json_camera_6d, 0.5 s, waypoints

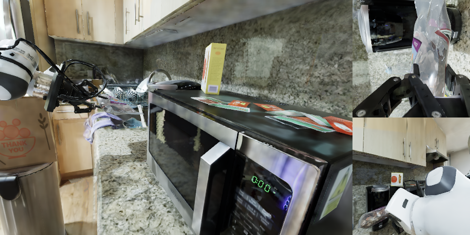R -297 -61 695, 81 24 53, -35 93 11, 37. Camera 366, 7 -96 -28
{"arm": {"position": [-0.297, -0.061, 0.695], "rotation": [0.462, 0.274, -0.843, -0.350, 0.930, 0.110], "gripper": 0.037}}

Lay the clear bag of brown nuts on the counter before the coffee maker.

{"arm": {"position": [-0.288, 0.048, 0.745], "rotation": [0.409, 0.279, -0.869, -0.410, 0.907, 0.098], "gripper": 0.000}}
